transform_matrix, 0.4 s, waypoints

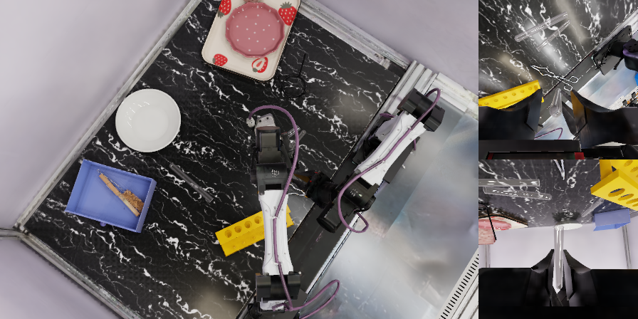R 145 -26 179, 59 8 -80, -4 100 7, 14. L 202 -35 221, 7 -47 -88, -59 -73 34, 49. Camera 162 221 1494, 11 -15 -98, -82 -58 0
right matrix: -0.807 -0.036 0.589 0.145 0.012 0.997 0.077 -0.026 -0.590 0.069 -0.804 0.179; gripper: 0.014
left matrix: 0.802 -0.594 0.067 0.202 -0.501 -0.728 -0.468 -0.035 0.326 0.341 -0.881 0.221; gripper: 0.049

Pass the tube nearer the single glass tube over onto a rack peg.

right gripper: 0.000
left matrix: 0.813 -0.580 0.049 0.201 -0.492 -0.730 -0.475 -0.032 0.311 0.362 -0.879 0.223; gripper: 0.048
